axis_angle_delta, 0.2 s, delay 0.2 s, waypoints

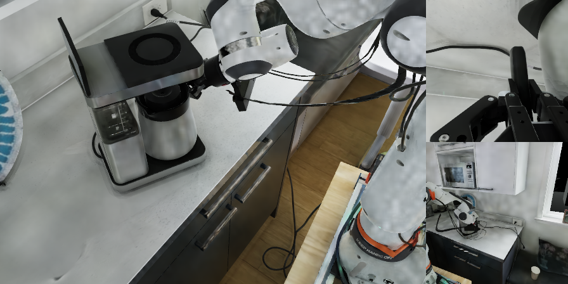R 588 -88 328, 77 17 -62, -26 96 -6, 18. Camera 96 567 1057, 33 -56 -76, -86 -51 0

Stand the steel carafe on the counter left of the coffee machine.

position: -0.7 0.2 2.1; rotation: 0.24 -0.06 -0.97 2.1; gripper: 0.0
